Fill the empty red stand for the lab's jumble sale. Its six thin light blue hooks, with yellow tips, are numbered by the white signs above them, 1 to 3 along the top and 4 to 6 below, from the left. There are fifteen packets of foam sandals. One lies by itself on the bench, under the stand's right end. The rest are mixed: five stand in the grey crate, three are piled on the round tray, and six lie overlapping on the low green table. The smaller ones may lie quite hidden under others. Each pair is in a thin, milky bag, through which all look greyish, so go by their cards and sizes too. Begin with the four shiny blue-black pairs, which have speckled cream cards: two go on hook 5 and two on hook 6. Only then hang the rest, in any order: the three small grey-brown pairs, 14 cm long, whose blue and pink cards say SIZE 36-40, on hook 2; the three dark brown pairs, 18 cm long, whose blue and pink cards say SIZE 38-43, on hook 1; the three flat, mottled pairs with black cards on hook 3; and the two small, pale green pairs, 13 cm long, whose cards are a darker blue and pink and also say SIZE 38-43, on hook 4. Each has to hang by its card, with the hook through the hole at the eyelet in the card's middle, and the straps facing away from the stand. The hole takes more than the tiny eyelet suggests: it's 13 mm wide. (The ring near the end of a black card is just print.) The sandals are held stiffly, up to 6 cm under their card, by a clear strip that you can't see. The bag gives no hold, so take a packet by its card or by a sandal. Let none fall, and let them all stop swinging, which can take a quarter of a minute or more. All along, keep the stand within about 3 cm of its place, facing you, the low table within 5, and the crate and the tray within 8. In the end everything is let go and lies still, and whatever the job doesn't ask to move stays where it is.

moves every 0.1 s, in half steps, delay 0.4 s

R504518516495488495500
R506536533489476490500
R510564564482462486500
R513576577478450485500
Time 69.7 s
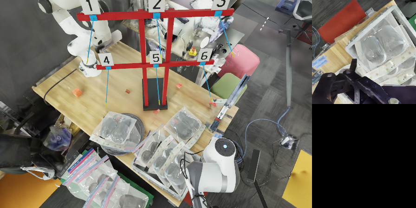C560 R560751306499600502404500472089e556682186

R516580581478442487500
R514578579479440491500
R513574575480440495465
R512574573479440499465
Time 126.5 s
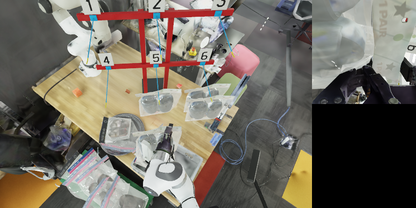C560 R524741358527527592495404529048e548679200

hold
hold
hold
hold
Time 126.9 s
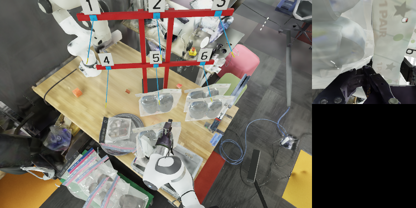C560 R523741361527527592496405529048e547678204

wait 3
R504486516502500501490
R507472529
R510456549506498500490
R513452559506498500490
R512452563508498500490
R510456564506498500490
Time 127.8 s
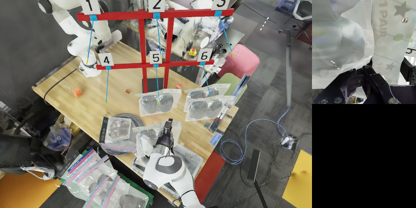C560 R524737364527526593497404528048e547678206

R501476553
R497492544
R495502522
R498500507
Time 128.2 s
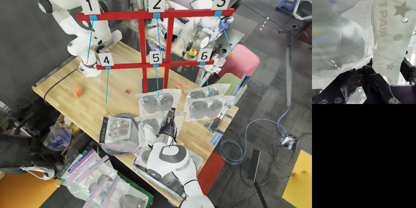C560 R527727375526522594496403523048e546678212

hold
hold
hold
hold
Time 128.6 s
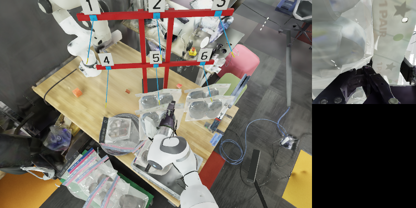C560 R527726381526522594496403523048e545678218

hold
R501502506
R500502510
R499502521
R499502527
R497504530
R499504529
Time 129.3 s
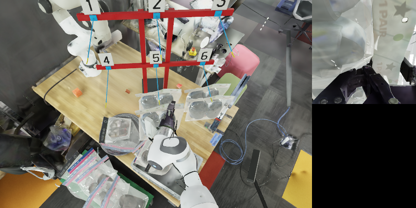C560 R527727381526521594496403523048e545678218

R497506528
R497506530
R497506528
R499502527
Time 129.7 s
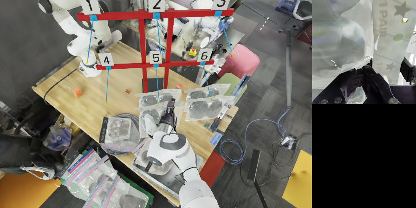C560 R526727386526521594496403523048e544679223

R500502516
R500502506
hold
hold
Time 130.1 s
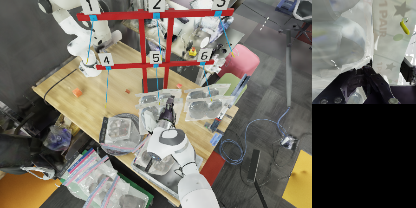C560 R526728391526521594496403523048e544679227

hold
R498500500500500500514
R500500500500500500510
R500500500500500500510
hold
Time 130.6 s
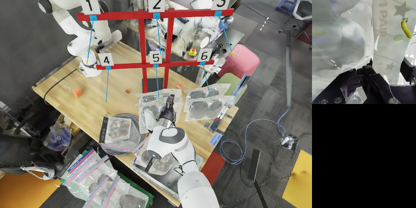C560 R526728392526521594496403523048e543680229

R500504500
hold
hold
hold
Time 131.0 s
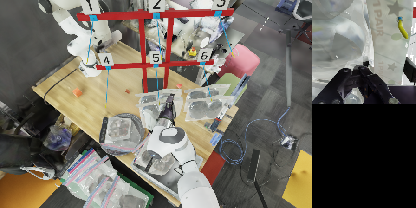C560 R526728392526521594496403523057e543680228

hold
hold
hold
R502500475
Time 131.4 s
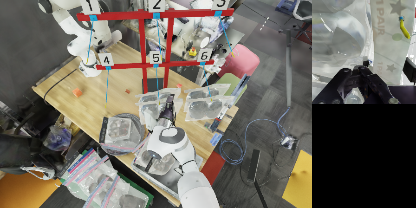C560 R526728392526521594496403523057e543680228

R504500450502500501500
R507500403
R508500376
R466532389497508519500
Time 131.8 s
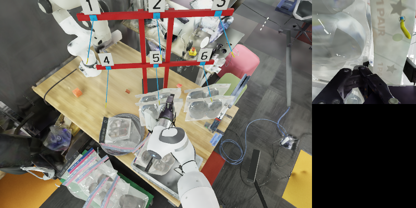C560 R526728392526522594496403523057e544679225

R423558416492514543500
R386582458487518549500
R390582474485518549500
R391580486483520546500
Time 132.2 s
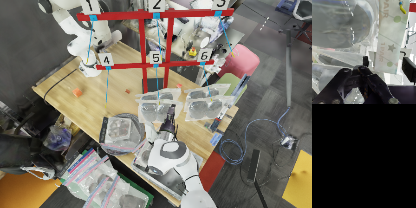C560 R525730370525523594503403523057e545678213

R388578489482520544500
R385578492480522542500
R385580494479522540500
R386576500476524537500
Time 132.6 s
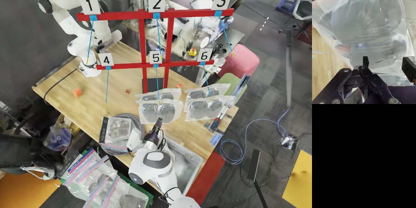C560 R502747363525542587541414530057e542678215

R385578500476522537500
R384576504476522537500
R385576508478524534500
R383578509475526533500
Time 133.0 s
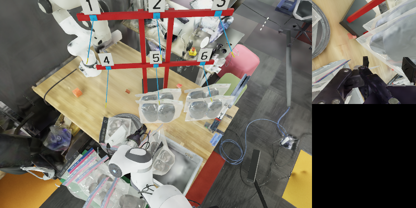C560 R477765361522562575570436533057e534681229

R381578509475526533500
R386576512477524533500
R386576512477526533500
R385580510477526533500
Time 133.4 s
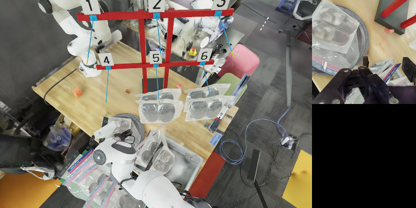C560 R453782362515579559589463528057e525690246

R386580514477526531500
R397584518480524528500
R406588519482522525500
R448572521489512513500
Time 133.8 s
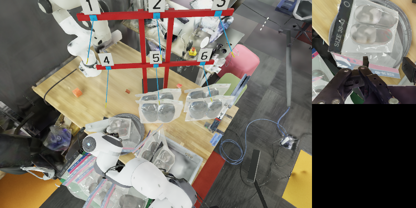C560 R429799363503590543599491514057e514705261

R481552523
R501518514
hold
R498496499
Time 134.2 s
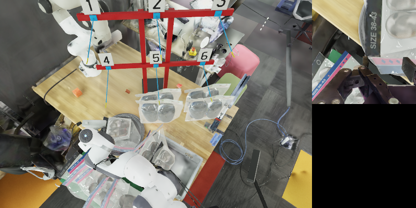C560 R411818366492595531600508500057e506722271

hold
hold
hold
hold
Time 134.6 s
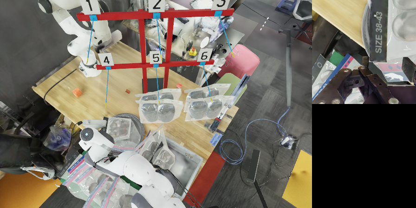C560 R411820368492595531600508500057e504728273

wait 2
R498524507500500502500
R494550516500500506500
R488580528500500510500
R488588534500500510500
R488566528
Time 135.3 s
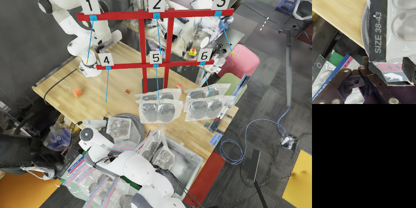C560 R411821368493595531600508499057e503730274

R488542519
R491524513
R494524510
R498516509
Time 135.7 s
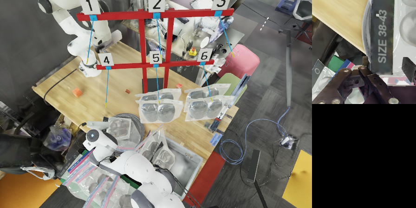C560 R410838373488594531599513499057e502740276

R497504505
R498496500
hold
hold
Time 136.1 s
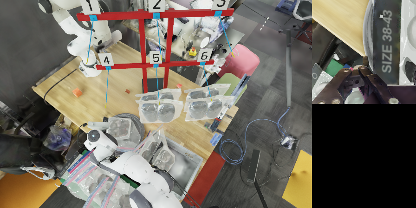C560 R409842375488594531599513499057e500747277

R500500500
R500496500
R500496500500500500460
R500498500500500500460
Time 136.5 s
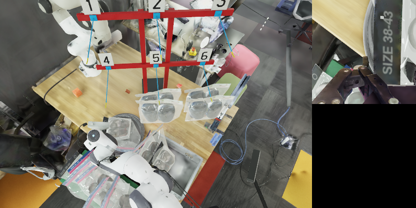C560 R408842375488594531599513499057e500747277

R501502498500500498460
R500500498500498500460
R500500498500500500460
R500500500500500500460
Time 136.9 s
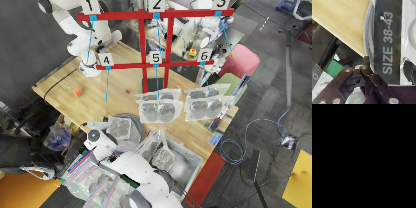C560 R408841375488594531599513499044e500747277

hold
hold
hold
hold
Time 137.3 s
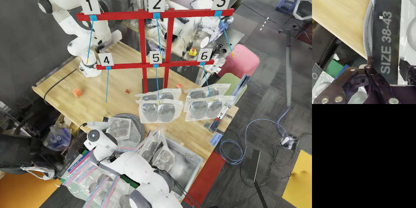C560 R408841375488594531599513500043e500746277

R500480500
R500458500
R500430500
R501422498
R502440500
R502460500
R500484500
R500494500
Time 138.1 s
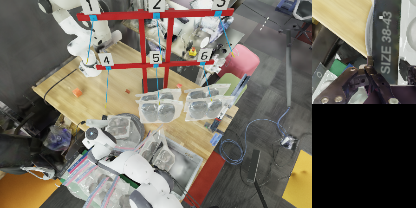C560 R408829375488594532599513499043e501742276

hold
hold
hold
R505476495500508500490
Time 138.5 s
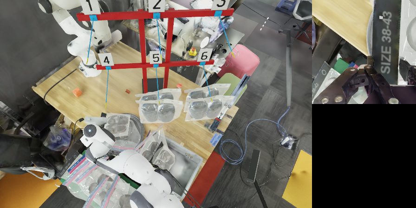C560 R408825375488594531599513499043e502737275

R510454489501518498490
R519418477503530495490
R523400469505540495490
R530382464507546496490
R536372462510550498490
R540370461514550499490
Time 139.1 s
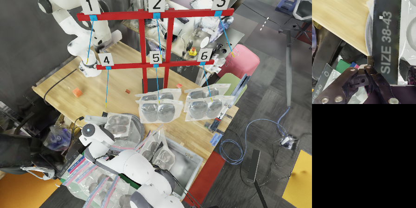C560 R410816374492594533598512487043e502731272

R544372460516548500490
R546376462519546501490
R552376462521544503490
R556374461523542502490
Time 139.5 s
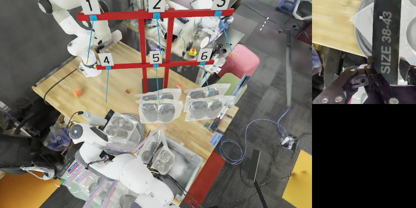C560 R416789366506592539588514454043e503714263

R558378461525540502490
R566380467526536504490
R569382472528534505490
R582386481529532507490
